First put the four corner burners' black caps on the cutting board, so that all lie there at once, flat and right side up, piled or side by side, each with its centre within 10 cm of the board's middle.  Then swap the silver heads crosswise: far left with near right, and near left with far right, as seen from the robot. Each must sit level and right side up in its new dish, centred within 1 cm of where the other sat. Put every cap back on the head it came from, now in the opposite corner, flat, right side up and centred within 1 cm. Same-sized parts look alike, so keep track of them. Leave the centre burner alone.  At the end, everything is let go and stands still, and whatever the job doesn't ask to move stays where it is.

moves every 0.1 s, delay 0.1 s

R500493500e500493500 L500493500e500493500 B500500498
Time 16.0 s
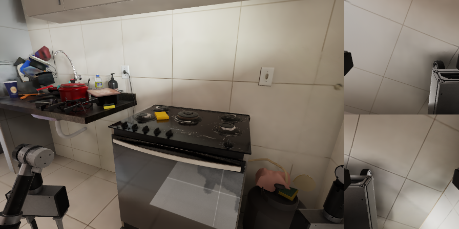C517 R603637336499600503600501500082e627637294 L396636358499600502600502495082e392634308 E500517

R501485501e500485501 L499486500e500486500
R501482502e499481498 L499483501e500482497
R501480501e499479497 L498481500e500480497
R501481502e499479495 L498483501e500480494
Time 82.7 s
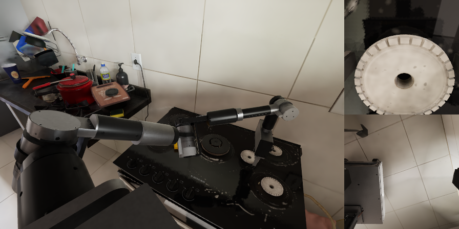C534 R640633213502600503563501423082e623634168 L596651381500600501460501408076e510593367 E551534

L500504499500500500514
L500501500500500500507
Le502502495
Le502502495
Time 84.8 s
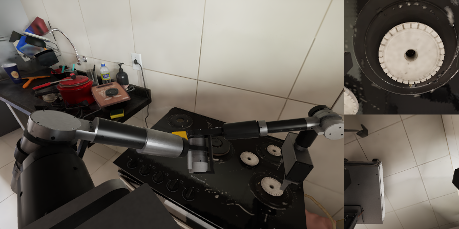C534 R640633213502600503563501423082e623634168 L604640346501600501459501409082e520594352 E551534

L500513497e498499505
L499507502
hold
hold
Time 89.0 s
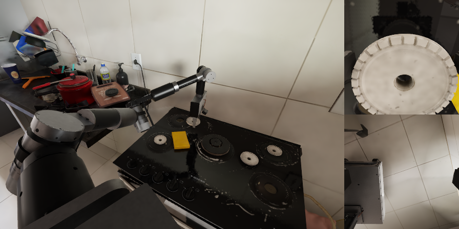C534 R640633213502600503563501423082e623634168 L534642437499600500459500409076e459592399 E551534

L465505546
L470509538
L481516524
L490522512
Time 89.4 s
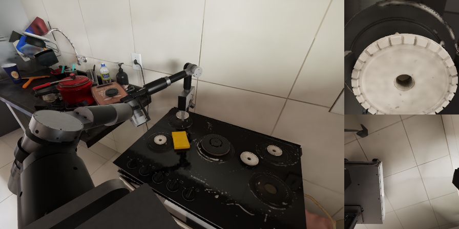C534 R640633213502600503563501423082e623634168 L519645458500600500460500408076e453587402 E551534

L495520504
L498515500
L500510500
L500508500
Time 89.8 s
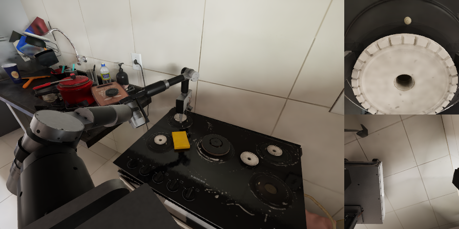C534 R640633213502600503563501423082e623634168 L517651461500600500460500408076e452589402 E551534

L500504500500500500514
L500501500500500500507
hold
hold
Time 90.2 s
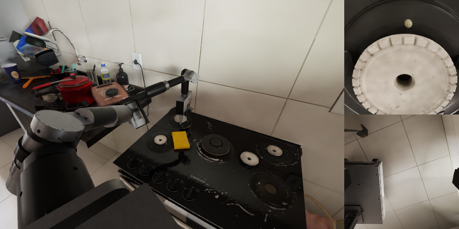C534 R640633213502600503563501423082e623634168 L517653460500600500460500408082e452590401 E551534

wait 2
L500494500
L500487500
L503479497
L506472494
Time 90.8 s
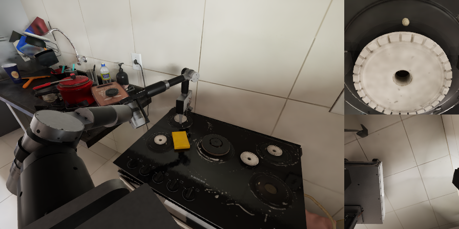C534 R640633213502600503563501423082e623634168 L517650460499600500460500408082e453589402 E551534

L518475483
L529481472
L541489461
L547496455
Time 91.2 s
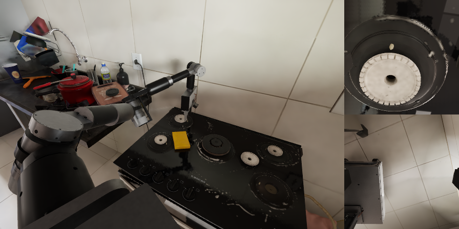C534 R640633213502600503563501423082e623634168 L526641451500600500461500408082e457588401 E551534

L549499452
L549499451
L549499451
L549499451
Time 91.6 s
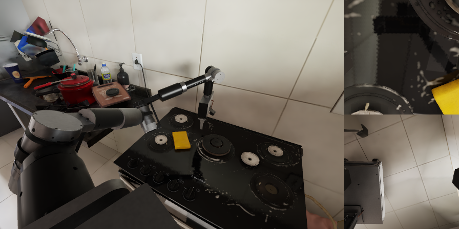C534 R640633213502600503563501423082e623634168 L543641434500600500461500408082e467591397 E551534

L549499451
L549499451
L549499451e543503474
L549499450e544501471
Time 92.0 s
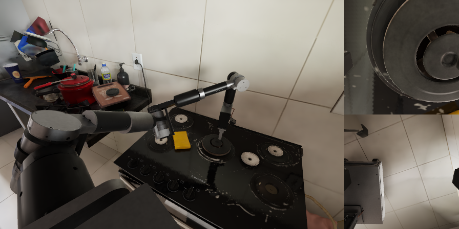C534 R640633213502600503563501423082e623634168 L564640413500600500461500408082e483592390 E551534

L549499449
L549498450
L544501456
L538504461
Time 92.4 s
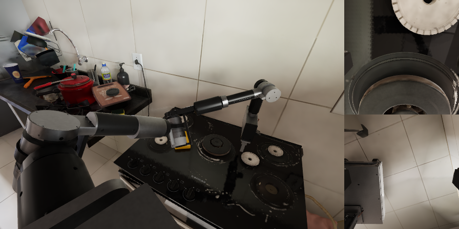C534 R640633213502600503563501423082e623634168 L586640390500600500460500408082e502591377 E551534

L526509473
L516513483
L506514492e506508488
L501513498e502510492
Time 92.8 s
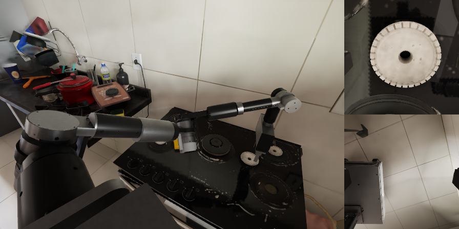C534 R640633213502600503563501423082e623634168 L596644381500600501460501408082e510589369 E551534

L500508498
L500502500
hold
hold
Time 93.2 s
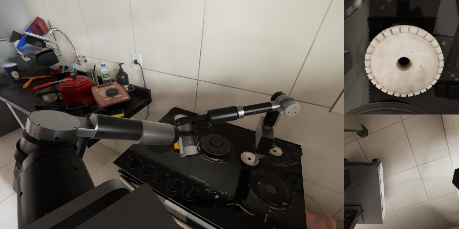C534 R640633213502600503563501423082e623634168 L596647380500600500460500408082e510592367 E551534

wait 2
L501506499
L502512499
L501512499
L500511500
L500509500
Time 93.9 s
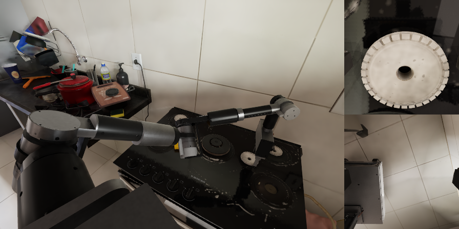C534 R640633213502600503563501423082e623634168 L596650380500600500460500408082e510593367 E551534

L500507500
L500504500500500500482
L500501500500500500482
L500500500500500500489
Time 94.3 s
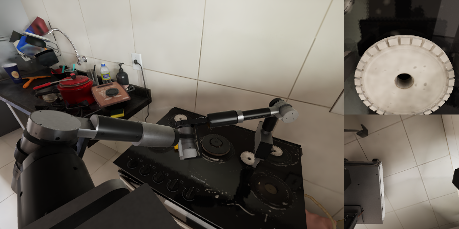C534 R640633213502600503563501423082e623634168 L596653380500600500460500408076e510594366 E551534

L500500500500500500489
L500500500500500500489
hold
L500495500
L500491500
L500480498
L501471496
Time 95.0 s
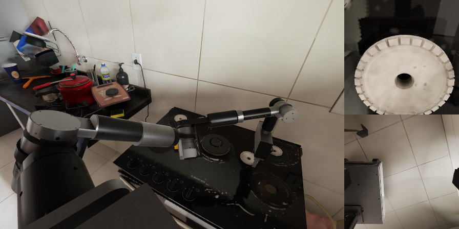C534 R640633213502600503563501423082e623634168 L596652380499600500460500408075e510593366 E551534

L505471482
L508475469
L512485451
L514494439
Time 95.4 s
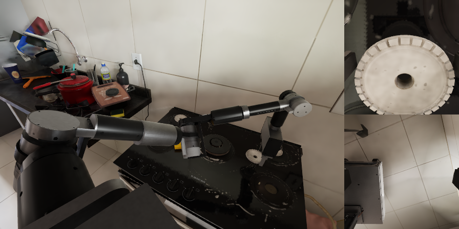C534 R640633213502600503563501423082e623634168 L598641371500600501461501408075e513591363 E551534

L513503439
L511510445
L507518463
L504523479
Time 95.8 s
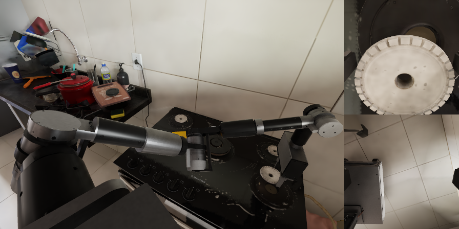C534 R640633213502600503563501423082e623634168 L603642347500600500460501408075e518594354 E551534

L501521492
L500517498e497501504
L500511500e497497507
L499508502
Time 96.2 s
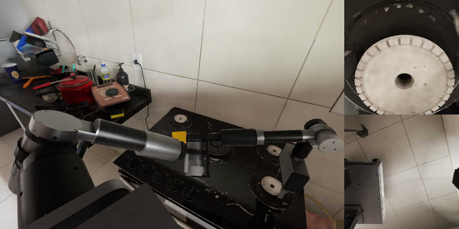C534 R640633213502600503563501423082e623634168 L604651343500600500460500408075e518597352 E551534

L500504501500500500514
L500501500500500500507
hold
hold
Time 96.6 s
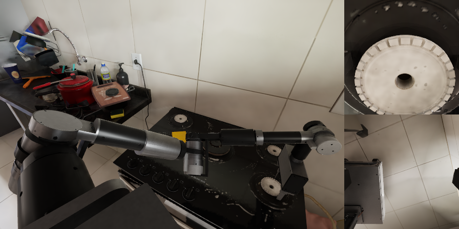C534 R640633213502600503563501423082e623634168 L604652343500600500460500408082e518597353 E551534

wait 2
L500494500
L500487500
L502478504500499499500
L504471508500498498500
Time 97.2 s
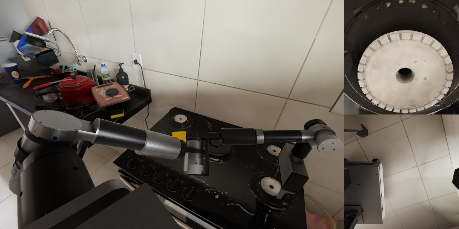C534 R640633213502600503563501423082e623634168 L604649344500600501460500408082e518596353 E551534

L512475523499494495500
L519480537499490492500e496482517
L523488552499484488500e489490523
L527494561498480484500
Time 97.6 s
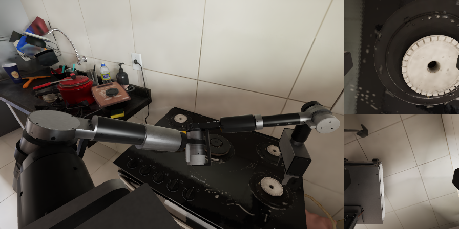C534 R640633213502600503563501423082e623634168 L610640355510600500471502404082e517591358 E551534

L527498563497478483500
L526498562498478483500
L523502555498483487500
L520505549498488490500
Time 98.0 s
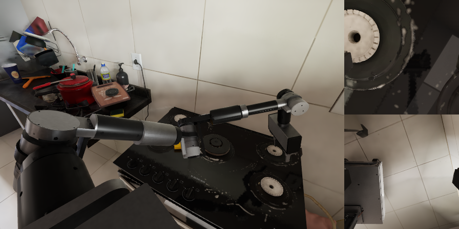C534 R640633213502600503563501423082e623634168 L623639380534594503502502400082e512591365 E551534

L514509534499493495500
L508513520500497498500
L504513508
L501513502
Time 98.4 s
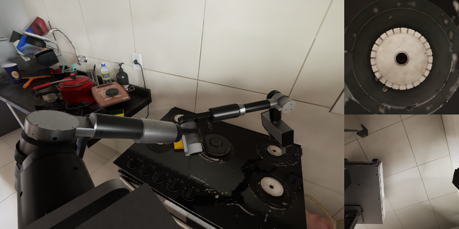C534 R640633213502600503563501423082e623634168 L628644394540592505512501401082e512589366 E551534

L500507500
L499502499
hold
hold
